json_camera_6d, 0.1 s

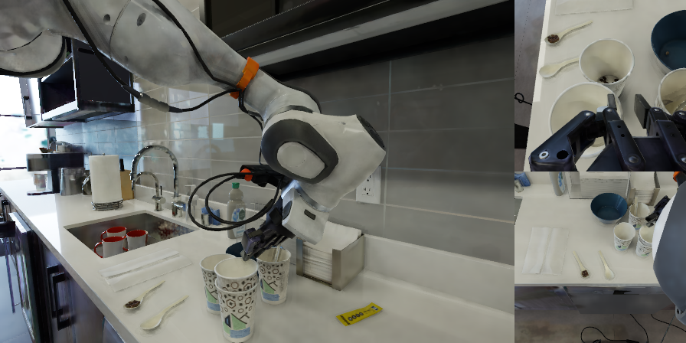R -13 174 568, -53 67 52, 71 2 70, 24. Camera 390, -2 -99 -11
{"arm": {"position": [-0.013, 0.174, 0.568], "rotation": [-0.459, -0.742, 0.489, 0.712, 0.022, 0.702], "gripper": 0.024}}

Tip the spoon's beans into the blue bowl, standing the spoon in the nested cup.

{"arm": {"position": [-0.030, 0.145, 0.571], "rotation": [-0.540, -0.725, 0.428, 0.619, 0.002, 0.785], "gripper": 0.035}}
